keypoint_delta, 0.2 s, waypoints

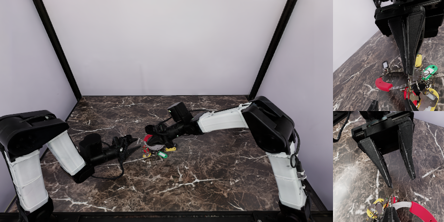R -70 574 455, -86 49 -13, -25 -19 95, 2. L -131 580 456, 82 17 54, 44 41 -80, 30. Camera 656, 0 65 76, 100 0 0

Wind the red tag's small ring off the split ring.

R499490487492497533498498525 L500500511506500479523493472
